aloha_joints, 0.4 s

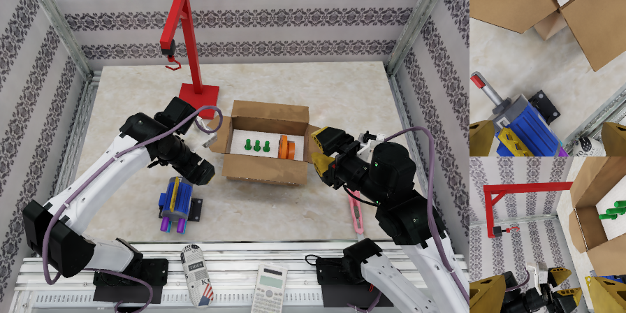R joints 24 35 50 -33 -14 87, 210 -167 323, 75 59 -29, -25 -16 -96, 60. L joints -32 80 77 -70 10 6, 227 117 199, 16 -29 -94, -68 -73 11, 75. Camera -169 3 956, 49 2 -87, 0 -100 -2
[-0.550, 1.394, 1.346, -1.218, 0.170, 0.113, 0.81, 0.418, 0.606, 0.875, -0.573, -0.237, 1.522, 0.65]

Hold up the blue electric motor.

[-0.532, 1.258, 1.196, -1.288, 0.053, -0.159, 1.00, 0.418, 0.606, 0.875, -0.573, -0.237, 1.522, 0.65]
